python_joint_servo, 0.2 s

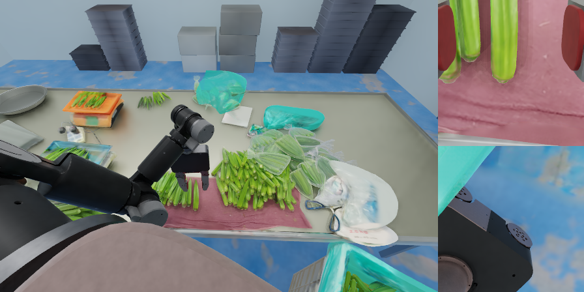R joints -108 88 -69 134 10 -117 -144, 143 -562 66, 0 0 -100, -79 -61 0, 106. L joints -111 -109 105 -91 13 116 -49, 386 357 101, 1 1 -100, 53 -85 0, 70. Torso joints 206. Base. Head 30 48. Camera 67 41 862, 57 34 -74, 50 -86 -1
right.servo_j([-1.884, 1.531, -1.199, 2.334, 0.172, -2.046, -2.517])
right.gripper.move(0.106)
left.servo_j([-1.944, -1.901, 1.833, -1.582, 0.226, 2.020, -0.861])
left.gripper.move(0.070)
torso.move(0.206)
base.move(0.000, 0.000, 0.000)
head.move(0.524, 0.838)

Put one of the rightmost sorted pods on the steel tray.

left.servo_j([-1.909, -1.914, 1.851, -1.517, 0.235, 1.937, -0.893])
left.gripper.move(0.060)
head.move(0.522, 0.837)
